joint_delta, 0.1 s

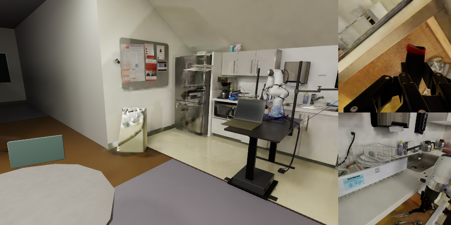R joints 34 22 8 -157 9 189 -19, 314 274 -99, 10 13 -99, -77 64 1, 27. Camera -3007 -694 587, 71 67 -23, 69 -73 0

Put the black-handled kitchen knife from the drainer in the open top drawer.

R555573472553562536559473
